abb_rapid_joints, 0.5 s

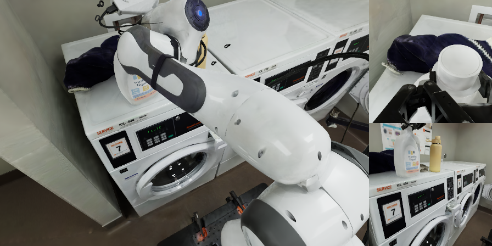R joints -29 -13 33 -111 37 156 143, 683 91 263, 82 25 -51, 29 -96 0, 54. Camera 34 242 641, 53 -29 -80, -48 -87 0
MoveAbsJ [-28.5,-12.7,32.8,-110.8,37.0,155.7,143.3], vmax, fine, tool0;
g_MoveTo 53.7;

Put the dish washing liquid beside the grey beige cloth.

MoveAbsJ [-26.7,-22.4,27.5,-114.3,41.3,148.9,141.7], vmax, fine, tool0;
g_MoveTo 15.1;
